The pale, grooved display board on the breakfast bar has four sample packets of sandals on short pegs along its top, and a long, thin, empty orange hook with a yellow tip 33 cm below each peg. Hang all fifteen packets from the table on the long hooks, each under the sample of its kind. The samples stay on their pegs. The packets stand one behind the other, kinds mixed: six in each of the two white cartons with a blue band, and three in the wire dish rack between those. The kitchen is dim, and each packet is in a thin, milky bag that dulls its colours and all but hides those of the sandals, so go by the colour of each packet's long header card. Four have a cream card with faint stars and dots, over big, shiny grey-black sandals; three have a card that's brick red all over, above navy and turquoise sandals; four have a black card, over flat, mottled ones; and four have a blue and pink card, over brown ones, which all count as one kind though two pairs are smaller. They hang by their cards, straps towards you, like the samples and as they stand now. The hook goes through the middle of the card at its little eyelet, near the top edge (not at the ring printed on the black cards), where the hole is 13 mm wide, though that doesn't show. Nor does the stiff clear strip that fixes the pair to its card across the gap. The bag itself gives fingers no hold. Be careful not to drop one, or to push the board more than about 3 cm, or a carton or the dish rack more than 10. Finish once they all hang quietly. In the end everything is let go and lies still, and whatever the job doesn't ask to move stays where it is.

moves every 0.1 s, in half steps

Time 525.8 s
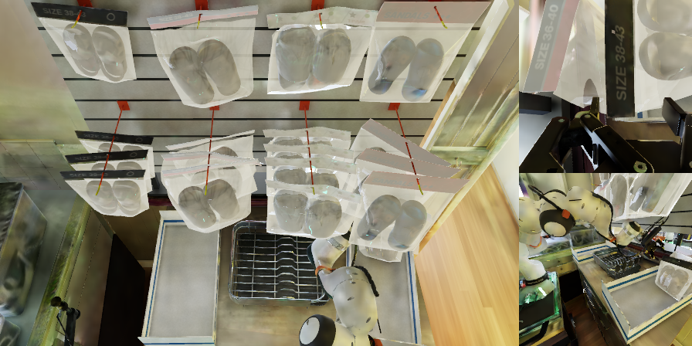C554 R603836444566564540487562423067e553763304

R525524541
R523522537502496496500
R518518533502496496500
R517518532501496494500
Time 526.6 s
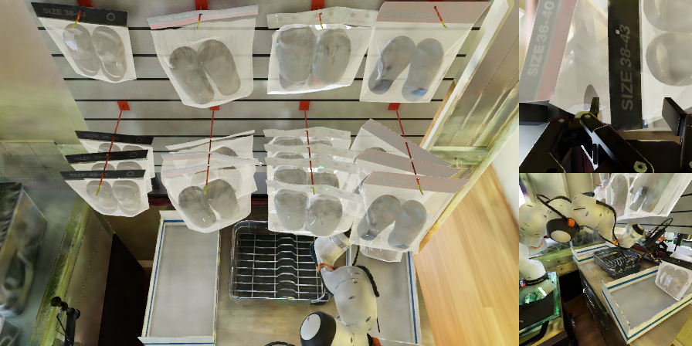C554 R607840447566564539486562423067e553769308

R511514526504494495500
R509510525504494495500
R506508525503494493500
R505508523503494493500
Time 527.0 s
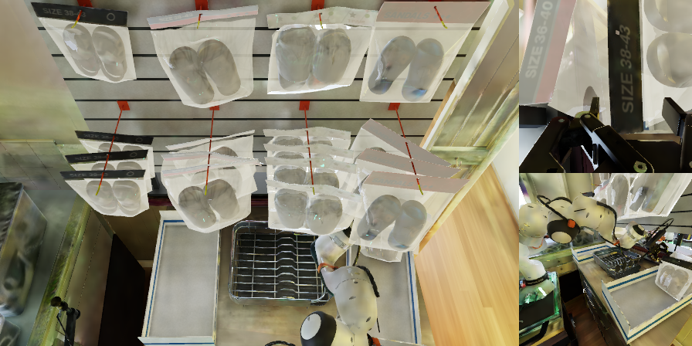C554 R607840447566564540486562423067e554770308

R505508523503494493500
R503510520502496496500
R503508512
R503502508
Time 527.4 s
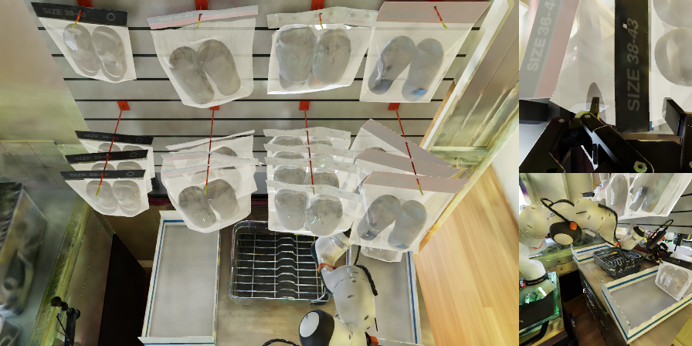C554 R608842450566562542489563423067e553772310

R502498503
hold
hold
hold
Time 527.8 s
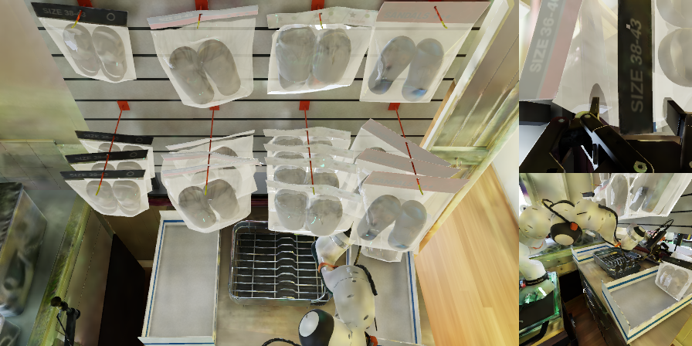C554 R608841451566562542489563424067e553772310

hold
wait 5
R498500497500500500460
R498500497500500500460
R498500497500500500460
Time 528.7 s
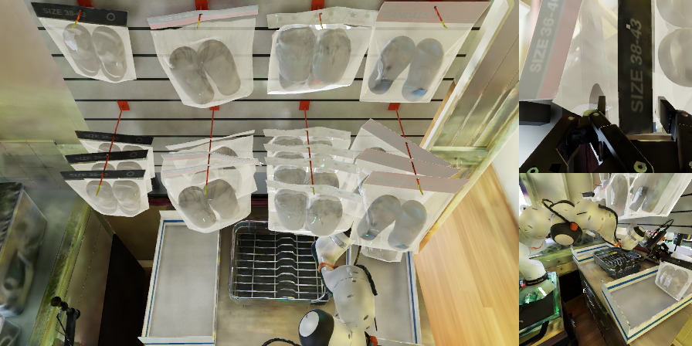C554 R608841451566562542489563424050e553772310

R498500497500500500460
R498500497500500500460
R501498497500500500460
R501498497500500500460
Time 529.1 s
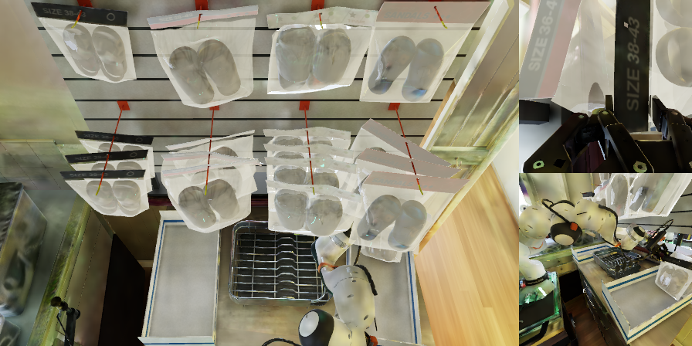C554 R608842450566562542489563423040e553772310

R501498497500500500460
hold
hold
hold
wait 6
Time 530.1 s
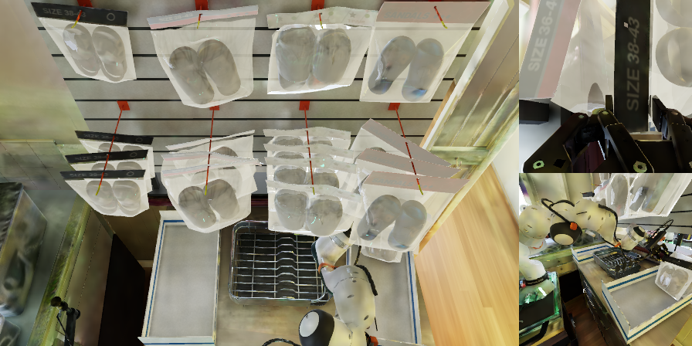C554 R608842450566562542489563423040e553772309

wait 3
R499482498
R499466494
R502450480508504497490
R502440466514508496490
R503444444525514491490
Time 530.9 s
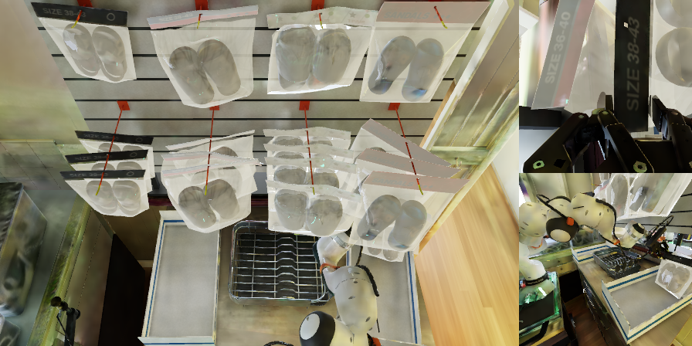C554 R609835448568559543488567426040e553767307

R503452430536518487490
R504460420542520483490
R504464412545522481490
R505462410548524482490
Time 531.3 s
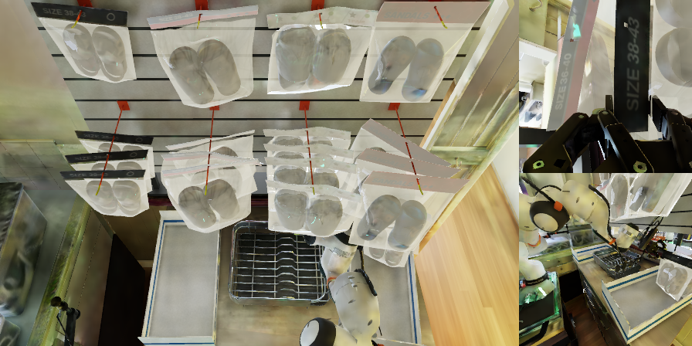C554 R611831438576545547487581443040e552757300

R505454410548524479490
R506448411548526479490
R504442415550526478490
R502440416550524478490
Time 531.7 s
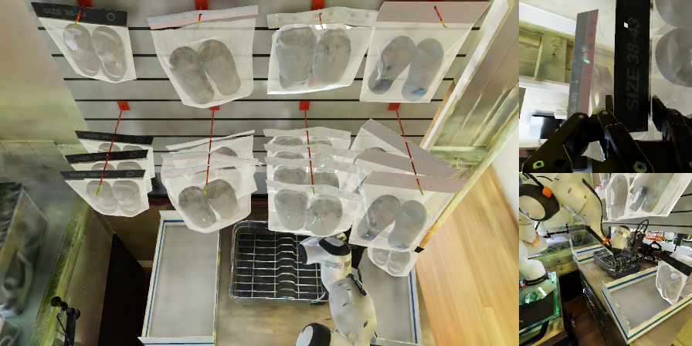C554 R613827425585528544488593464040e549749294

R500438420552524477490
R500434417547522478490
R499432418546520479490
R496440444533512484490
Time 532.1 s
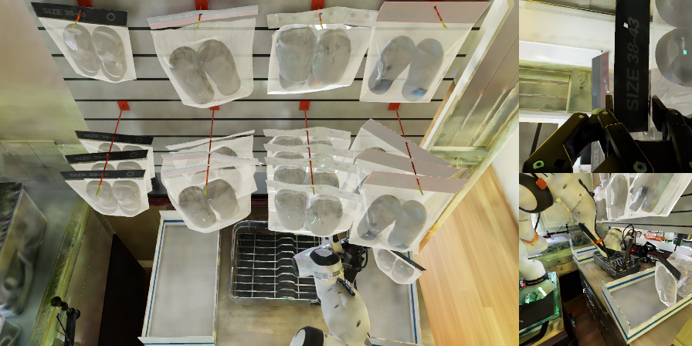C554 R614822411592512537493599486040e545743291

R494438445526508486490
R496432441522508486490
R496432444520508487490
R491430437515506490490
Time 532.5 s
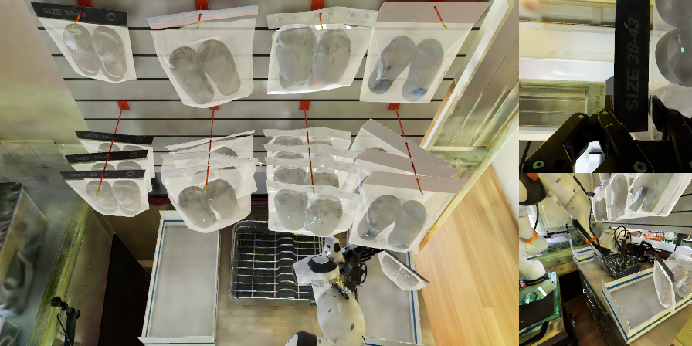C554 R616817401594505533497600495040e541738287

R489428434512506493490
R490424424510508494490
R491434444507506493490
R490424428505506497490
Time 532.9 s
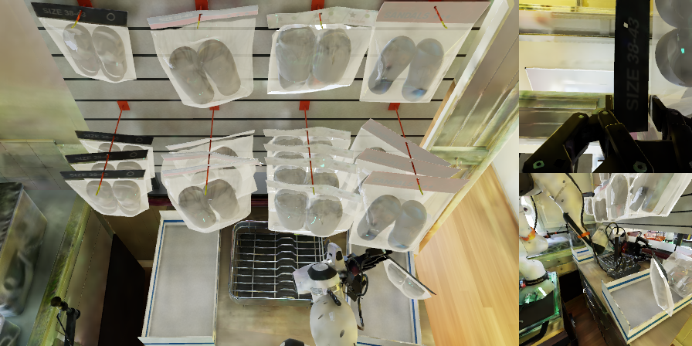C554 R616810390596501530499600498040e533731281

R487416416504506500490
R486394410504506500490
R483372412505504497490
R477352429505502497490
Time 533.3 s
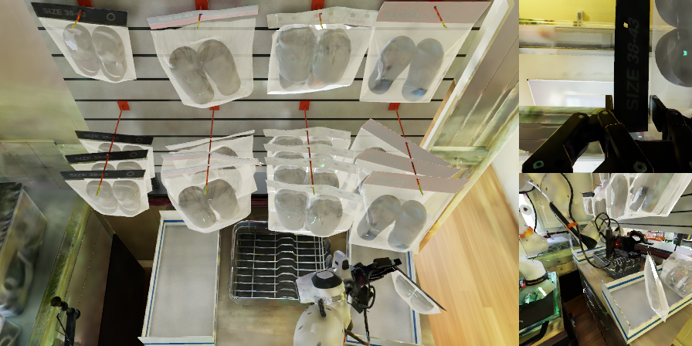C554 R618800376597503525498600498040e518724273

R473342446505500497490
R475328468506500494490
R476320484504498495490
R471322499
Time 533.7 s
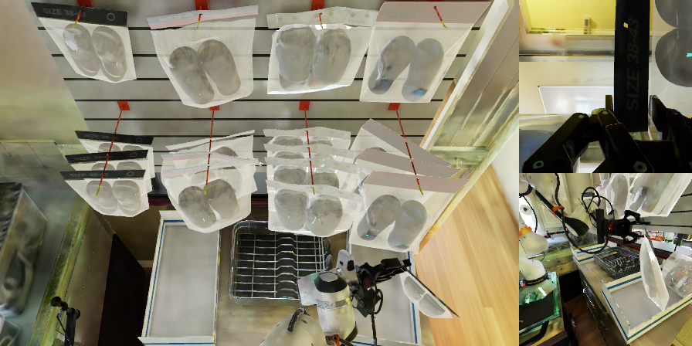C554 R617779367597502524498600500040e498721266

R469326510
R455338519
R442352524498494497490
R451394528498494497490
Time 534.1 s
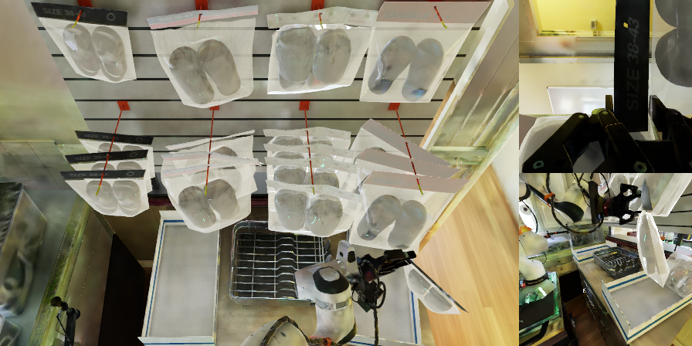C554 R613759365597501523499600501040e485722262

R462430531498494497490
R479460530
R489476531
R490480530
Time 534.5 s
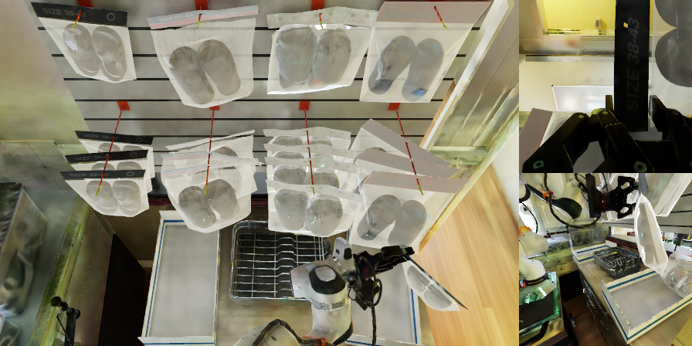C554 R610754365597499524500600501040e481723260

R490480530
R490480530
R496482524
R502490518
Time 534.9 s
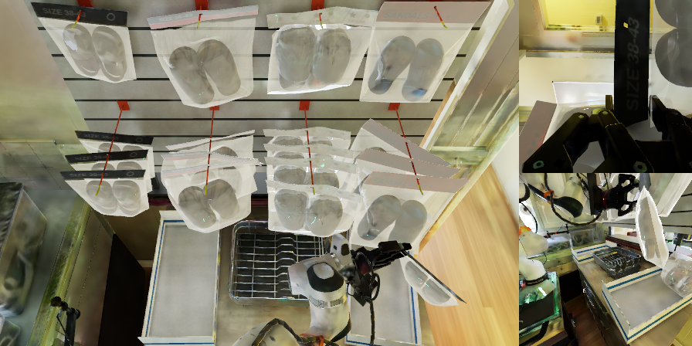C554 R608752368597499525501600500040e481723260

R506500510
R506504506
R504506502
hold
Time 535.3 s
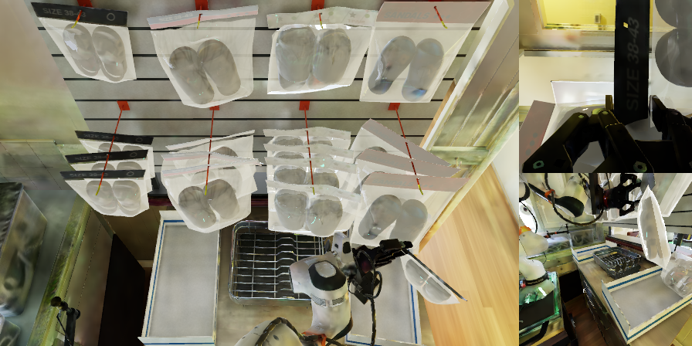C554 R609752369597500526500600500040e483722261

hold
hold
R497498499
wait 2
R499498498
R499498498
R499498498
R499498498
R470476497
R441456499
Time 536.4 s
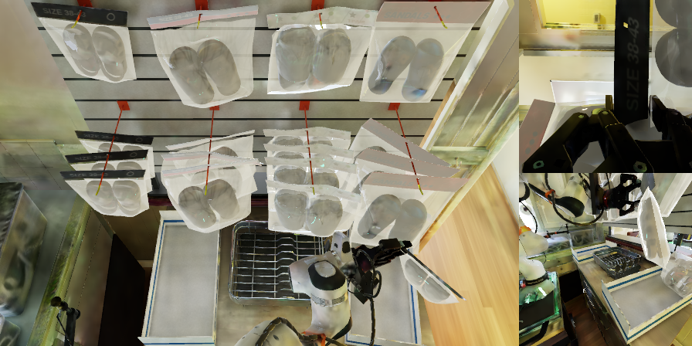C554 R608752370597501526499600500040e482723260

R415452499500498500490
R399454497
R404468489
R404486482499498498490
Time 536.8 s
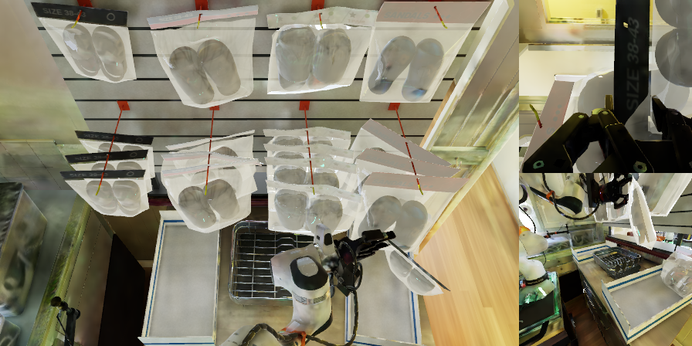C554 R594744372596500528500600500040e474725255

R406498481
R405502479
R426504480
R426502480499504498490
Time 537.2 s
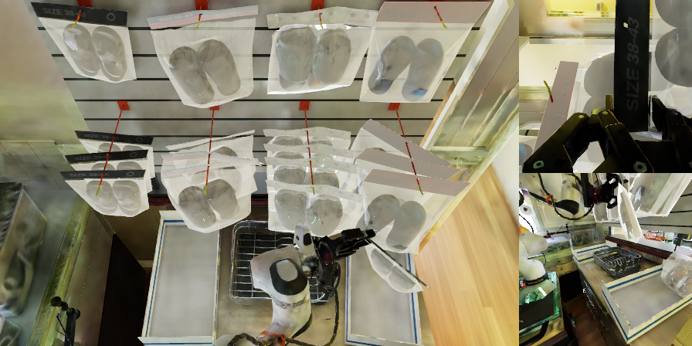C554 R581743373595501531499600500040e467728250

R423504479
R413504481499504498490
R430502482
R427502482
